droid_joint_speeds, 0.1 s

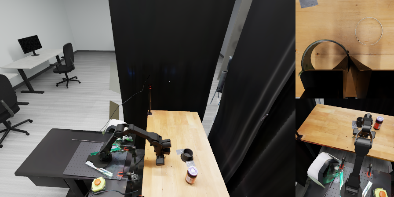R joints 4 122 91 -45 0 -1, 459 30 61, 25 1 -97, 8 -100 1, 2. Camera 426 -616 1076, -10 82 -56, 99 12 0

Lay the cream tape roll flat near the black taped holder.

[0.12, 0.34, 0.31, 0.13, 0.00, 0.08, 1.00]
